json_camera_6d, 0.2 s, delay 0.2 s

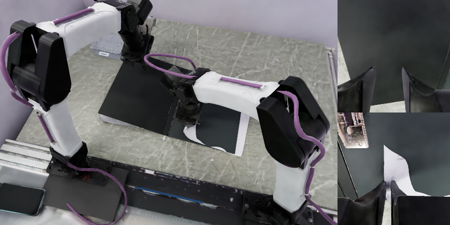R 66 37 764, 11 26 96, 94 29 -18, 8. L -107 -167 772, 9 17 98, 96 24 -13, 39. Camera 717, 0 -47 -88
{"right": {"position": [0.066, 0.037, 0.764], "rotation": [0.324, -0.922, 0.212, 0.940, 0.288, -0.184], "gripper": 0.008}, "left": {"position": [-0.107, -0.167, 0.772], "rotation": [0.261, -0.954, 0.146, 0.962, 0.244, -0.127], "gripper": 0.039}}

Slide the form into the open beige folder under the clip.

{"right": {"position": [0.065, 0.033, 0.760], "rotation": [0.326, -0.923, 0.205, 0.940, 0.295, -0.168], "gripper": 0.000}, "left": {"position": [-0.107, -0.167, 0.772], "rotation": [0.261, -0.954, 0.146, 0.962, 0.244, -0.127], "gripper": 0.040}}
